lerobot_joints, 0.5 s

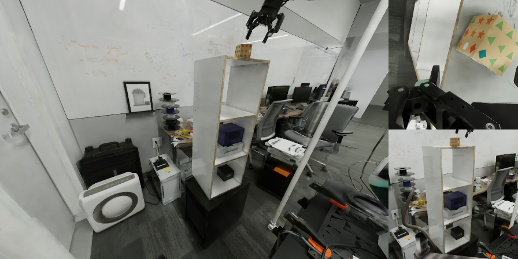R joints -77 7 69 -81 4 99 70, 620 -87 370, 28 16 -95, 94 16 30, 88. Camera 170 517 215, 78 -49 -40, -52 -85 3
{"j1.pos": -77.2, "j2.pos": 6.5, "j3.pos": 69.5, "j4.pos": -80.8, "j5.pos": 4.4, "j6.pos": 98.9, "j7.pos": 70.3, "grip.pos": 100}

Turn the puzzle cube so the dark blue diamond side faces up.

{"j1.pos": -69.9, "j2.pos": 23.1, "j3.pos": 66.8, "j4.pos": -69.1, "j5.pos": 8.1, "j6.pos": 91.5, "j7.pos": 89.9, "grip.pos": 100}
